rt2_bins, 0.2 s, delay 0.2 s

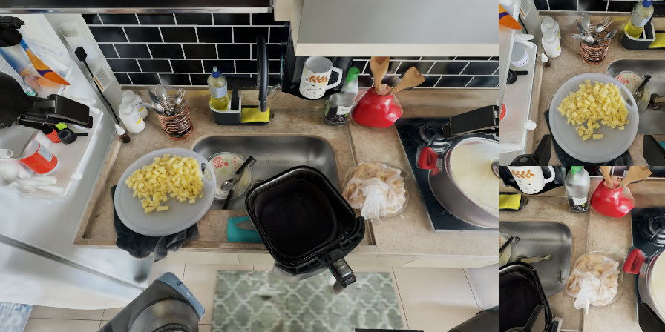R 363 -335 421, 46 5 -89, 6 -100 -3, 88. L 375 354 423, 47 -3 -88, -1 -100 3, 87. Camera 79 27 756, 53 2 -84, 2 -100 -1

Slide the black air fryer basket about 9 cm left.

0 102 157 91 125 146 146 0 128 128 128 128 128 128 1
